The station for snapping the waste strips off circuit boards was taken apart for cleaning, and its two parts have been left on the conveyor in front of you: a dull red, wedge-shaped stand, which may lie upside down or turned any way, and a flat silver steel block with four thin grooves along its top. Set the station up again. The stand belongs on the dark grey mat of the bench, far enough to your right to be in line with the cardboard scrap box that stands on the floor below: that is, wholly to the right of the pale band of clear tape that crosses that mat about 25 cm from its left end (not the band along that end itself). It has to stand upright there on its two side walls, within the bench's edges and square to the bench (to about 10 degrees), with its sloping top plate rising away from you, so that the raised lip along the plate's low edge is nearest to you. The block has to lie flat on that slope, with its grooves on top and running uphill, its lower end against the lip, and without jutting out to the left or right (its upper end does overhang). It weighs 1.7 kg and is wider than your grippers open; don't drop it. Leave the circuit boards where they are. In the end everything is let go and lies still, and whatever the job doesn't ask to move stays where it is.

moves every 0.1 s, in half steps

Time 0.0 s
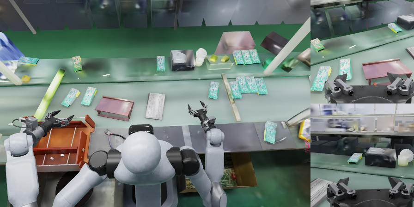C561 R568766402474524594596499527090e584780248 L373728360527558577595499468090e384700219

R498500501499500498500e503498501
R496502505499498491500e515494505
R492502509499494482500e531486510
R486502512499490475500e547476517
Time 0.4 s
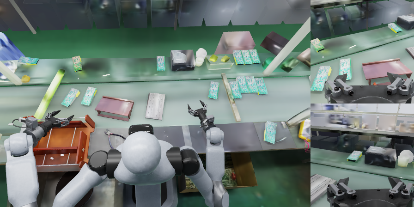C561 R567767403474527593595491529090e588777249 L373728360527558577595499468090e384700219

R482502517502486467500e558468524
R477506520501482458500e569458532
R475508521500480452500e578448540
R472508523501478446500e582438547
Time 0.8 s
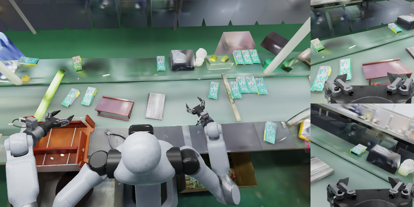C561 R563768407473534590584462540090e602768256 L373728360527558577595499468090e384700219

R470508524503474441500e585426555
R467508526503470436500e583414565
R465508527505468433500e579404574
R463506528508466429500e571394579
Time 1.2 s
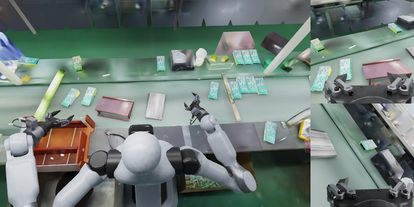C561 R558769413473544586547428551090e618750270 L373728360527558577595499468090e384700219

R461508525508464426500e560384585
R460506523512462424500e550376591
R456506520512458424500e536370595
R452510516512456424500e520368599
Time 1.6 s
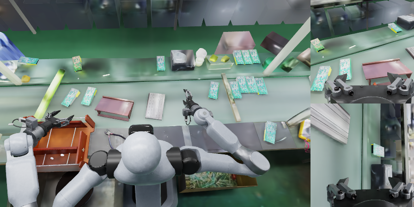C561 R550770418476550583488413548090e627725288 L373728360527558577595499468090e384700219

R453512515514456423500e505368601
R451514512515454425500e489370601
R452512509513454426500e472370597
R454512508514454428500e459376593
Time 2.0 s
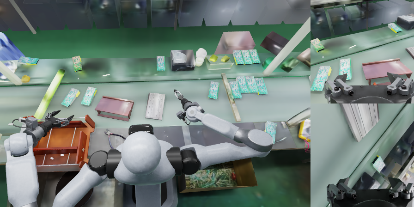C561 R541771421477553581431432525090e624699308 L373728360527558577595499468090e384700219

R454516504514454432500e447384588
R458520499512454436500e436392578
R460520495511456438500e430402570
R464518498511458443500e426414563
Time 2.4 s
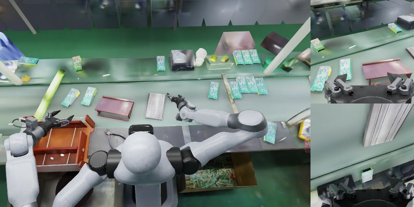C561 R532774422475556579405469492090e611678324 L373728360527558577595499468090e384700219

R467520494510460448500e426426556
R473520493508464454500e427436549
R479520491507470459500e432448542
R483516494508474466500e440458532
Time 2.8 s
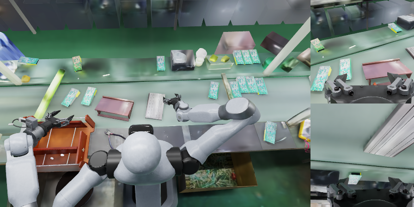C561 R526777421474559577406501467090e598666333 L373728360527558577595499468090e384700219

R485514495506478474500e450468526
R492512493502486480500e463478516
R495506496500492488500e478488510
R498504497e490496503
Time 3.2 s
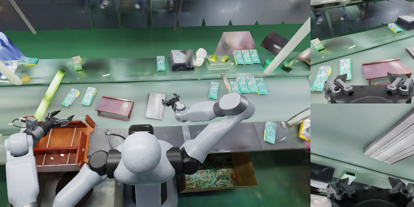C561 R525779420474561575410513459090e591662336 L373728360527558577595499468090e384700219

hold
hold
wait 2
R491500505502496499500e498502504
R466502517502488499500e493506516
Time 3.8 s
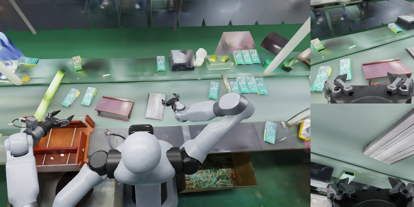C561 R523779420473560575411513457090e590662337 L373728360527558577595499468090e384700219

R433506532500476500500e487516533
R400508543497464499500e480524546
R377508550497458499500e476534558
R356508550498452501500e470546568
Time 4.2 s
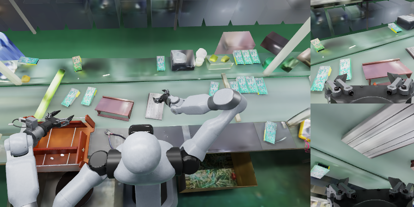C561 R501781427454562563426512434090e586668347 L373728360527558577595499468090e384700219

R342514542496450500500e465560575
R338514535492450502500e462572579
R339510528489452504500e460582576
R352510523485458506500e460592571
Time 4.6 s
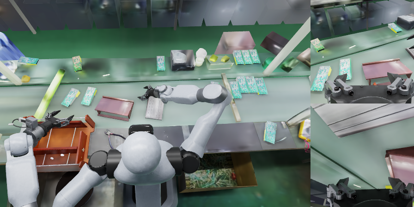C561 R468785431434566537456506411090e578682361 L373728360527558577595499468090e384700219

R367506517482464508500e459600565
R386506515478470510500e458604556
R407502514475478512500e460606546
R427504514473486513500e463604535
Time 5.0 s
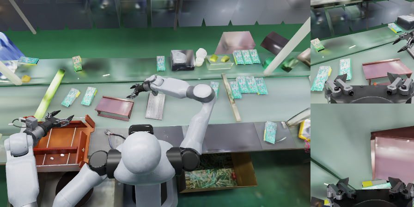C561 R446787431425565510476488404090e570702372 L373728360527558577595499468090e384700219

R446502515473490513500e467598526
R463504512472494511500e471586517
R476504511475498509500e476572511
R487504510482502508500e484554504
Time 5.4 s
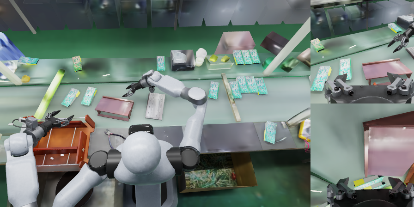C561 R439788431420560495483469406090e565717376 L373728360527558577595499468090e384700219

R492504507488502507500e492532502
R498502504495500503500e496514500
hold
hold
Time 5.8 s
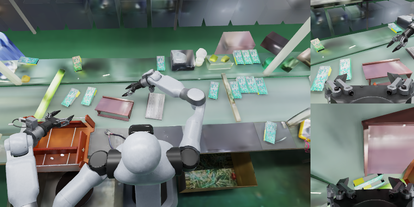C561 R438788432419559493483466408090e564721376 L373728360527558577595499468090e384700219

hold
hold
R489510502500502500460
R479520500500502500460
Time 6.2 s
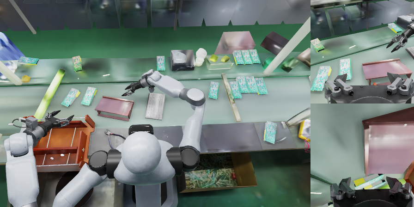C561 R437789432419559493483466408071e563721376 L373728360527558577595499468090e384700219

R468532497498500501460
R465536499500500500467
R466540501500502500479e463510507
R469536502500502500489e465506506
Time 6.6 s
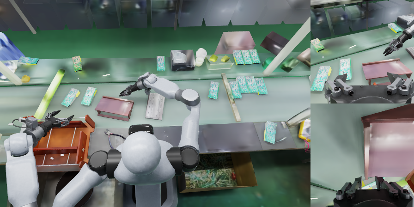C561 R430796431419558493483465408030e556725377 L373728360527558577595499468090e384700219

R483526503
R488520502
R489522502
R487524498
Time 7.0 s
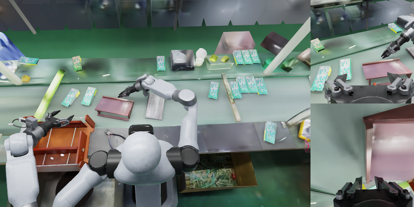C561 R426800431419558493483465408028e553726378 L373728360527558577595499468090e384700219

R491518501
R494514501
R496514500
R497516499e491494501
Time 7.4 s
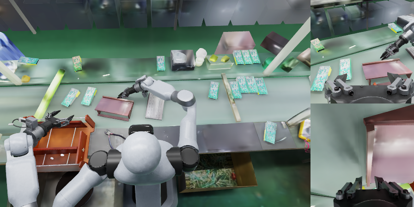C561 R425803430419558493482465408028e551728378 L373728360527558577595499468090e384700219

R499516498e492494502
R500512500
R499504503
hold
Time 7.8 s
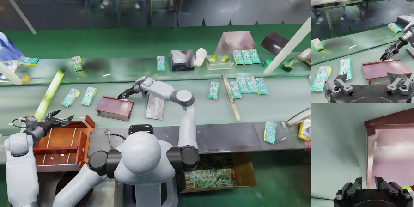C561 R424804430419558493482465408028e550727378 L373728360527558577595499468090e384700219

hold
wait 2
R501504497
R502506492
R501508490
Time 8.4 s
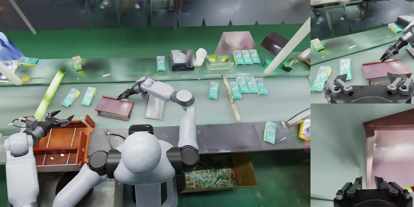C561 R424805429419558493482465408028e550727378 L373728360527558577595499468090e384700219

R502508496
R502506499
R502506499
R502506499
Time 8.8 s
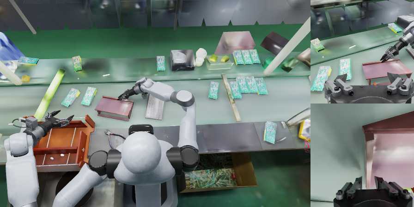C561 R424806429419558493482465408028e550728378 L373728360527558577595499468090e384700219

R502506499e497490502
R501506497e497488502
R501504497
R501504497
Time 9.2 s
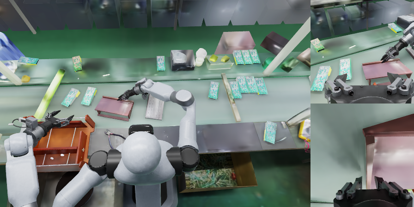C561 R424807429419558494482465408028e550727378 L373728360527558577595499468090e384700219

R501506497
R501506497
R501506497
R501506497
R500500500
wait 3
R500500500500500500471
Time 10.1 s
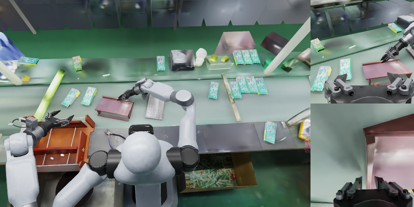C561 R424807429419558494482465408024e550727378 L373728360527558577595499468090e384700219

R500500500500500500471
R501500502500500500481
R500500500500500500486
R500500500500500500486
R500500500500500500486
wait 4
R500494500
R500490500
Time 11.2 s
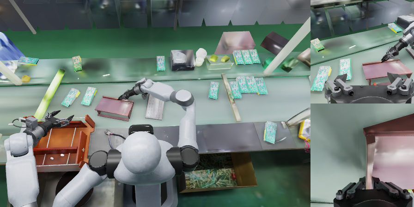C561 R424807429419558494482465408014e550726378 L373728360527558577595499468090e384700219

R504478500
R506466499
R512446500
R514432501
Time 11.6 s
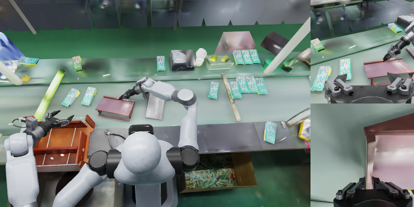C561 R427803428420560493481465408014e553723378 L373728360527558577595499468090e384700219

R522428501
R525434499
R513454499
R500470500
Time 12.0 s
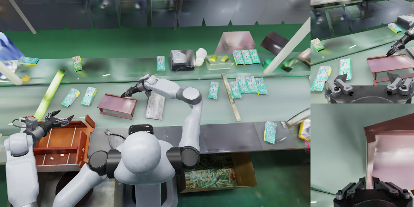C561 R432796427420560494481465408014e559718377 L373728360527558577595499468090e384700219

R493480500
R495482503
R494482506
R493482504
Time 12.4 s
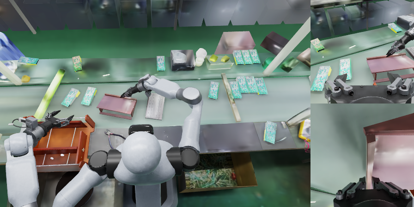C561 R432795427420559493482465408014e559718377 L373728360527558577595499468090e384700219

R495484503
R497490502
R500496500
hold
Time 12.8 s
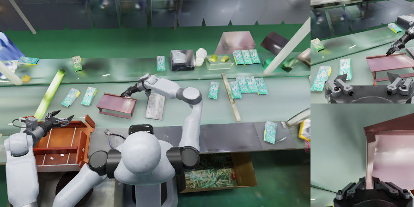C561 R431794428419559494482465408014e559718377 L373728360527558577595499468090e384700219

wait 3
R511498498500502500490
R523498500500506500490
R543498503500508500490
R553496500500510500490
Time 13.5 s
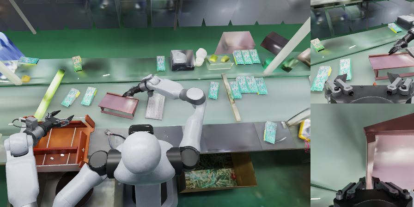C561 R437793428419558497478465409014e565717375 L373728360527558577595499468090e384700219

R564496500500512500490
R570496497500512500490
R551498496500508500490
R551500496500510500490
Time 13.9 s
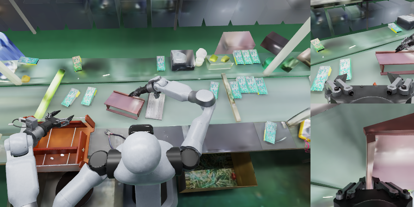C561 R449792428419558504471465411014e578716371 L373728360527558577595499468090e384700219

R560498496500512500490
R571498499500512500490
R570498497500512500490
R569500495499514498490
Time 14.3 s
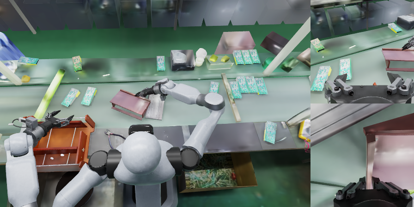C561 R463791428419558511463465414014e589715364 L373728360527558577595499468090e384700219

R569500495499514498490
R568498493500512500490
R570500494500512500490
R568502498501512497490
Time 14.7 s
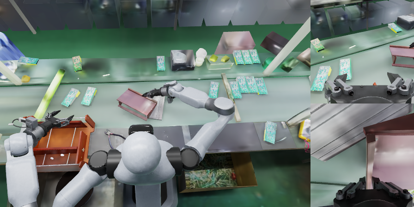C561 R477791428421558519455465418014e600714356 L373728360527558577595499468090e384700219

R568502498501514497490
R570500494500514500490
R570502494500514500490
R569504495500514500490
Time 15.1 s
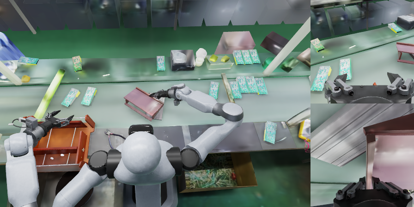C561 R491790428423558527447465423014e608713346 L373728360527558577595499468090e384700219

R570502494500514500490
R569504495499514498490
R569504495501514497490
R569504492500514500490
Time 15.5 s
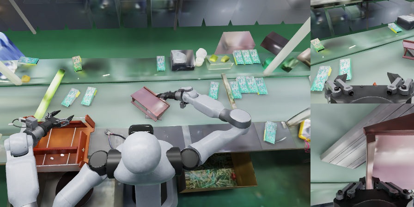C561 R505790427426558534439465429014e615713336 L373728360527558577595499468090e384700219

R570506494500514500490
R570506494499514498490
R570504494499514498490
R568506493502514499490
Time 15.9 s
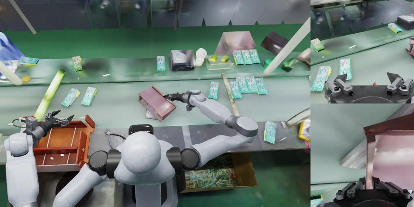C561 R519790426430558542433465435014e621714325 L373728360527558577595499468090e384700219

R569506492502514499490
R571506491499516498490
R569506492499516498490
R568506493500514500490
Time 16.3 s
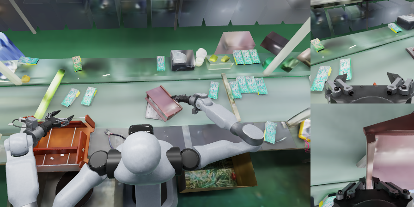C561 R533791425435558549426465443014e625715314 L373728360527558577595499468090e384700219

R571506491500514500490
R569506492500514500490
R569506492499516498490
R568506491499516498490
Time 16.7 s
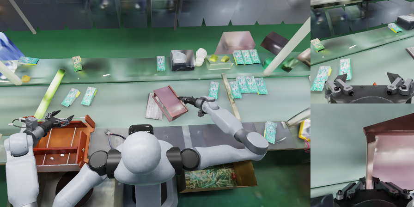C561 R548791424440558556420465451014e627716304 L373728360527558577595499468090e384700219

R568504491499514498490
R568506491500514500490
R571506491500516500490
R570506494500516500490
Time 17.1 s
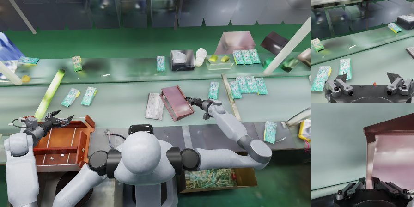C561 R561792423446557562416464460014e628717294 L373728360527558577595499468090e384700219

R571512491499516498490
R573516490499516498490
R571520491499514498490
R565532493499514498490
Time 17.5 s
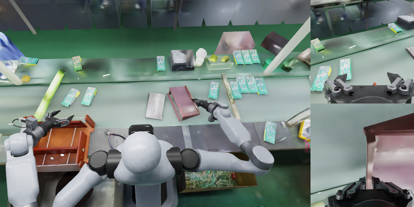C561 R575794422453557567412465469014e628718288 L373728360527558577595499468090e384700219

R558540492497512499490
R541536491497508499490
R531532494500506500490
R524532493500504500490
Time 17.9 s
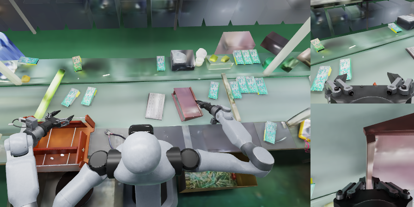C561 R583799421457557570410465474014e628718286 L373728360527558577595499468090e384700219

R523536492497504499490
R511522496
R505518497
R505518497499502498490
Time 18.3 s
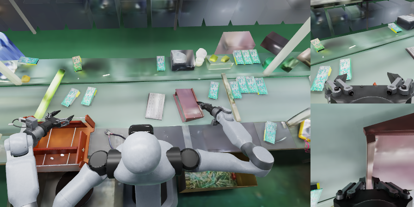C561 R586803421459558571410465476014e628717287 L373728360527558577595499468090e384700219

R509524495
R504518495
R500516496
R498514497
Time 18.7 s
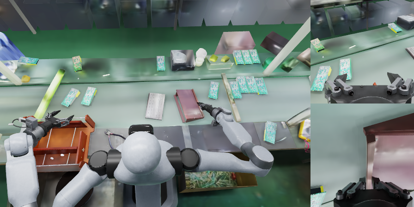C561 R587805420460558571409465477014e628717287 L373728360527558577595499468090e384700219

R498516497
R498514497
R498514497
R496514498
